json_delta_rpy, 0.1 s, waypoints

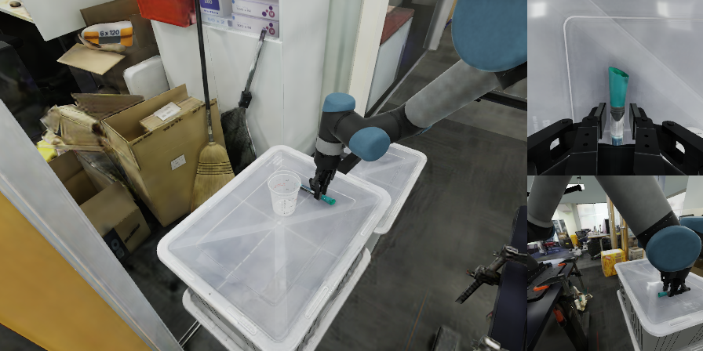R 635 -183 27, 1 14 -99, 7 99 14, 26. Camera 385 408 713, 44 -56 -70, -81 -58 -5

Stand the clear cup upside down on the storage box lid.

{"arm": {"position": {"x": 0.1, "y": -4.1, "z": 21.7}, "rotation": {"roll": -0.1, "pitch": -0.1, "yaw": 0.0}}}
